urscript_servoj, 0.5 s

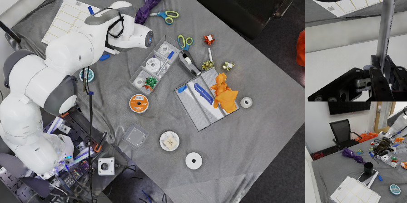R joints 0 24 6 -113 66 109 -121, 549 271 246, -15 88 -46, -97 -4 24, 13. Camera 264 -367 1351, 17 16 -97, 70 -72 0
servoj([0.0008, 0.4200, 0.1124, -1.9740, 1.1595, 1.9003, -2.1074])
rq_move(217)

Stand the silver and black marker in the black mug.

servoj([0.0135, 0.6011, 0.1712, -1.8265, 1.2808, 1.9686, -2.3831])
rq_move(255)
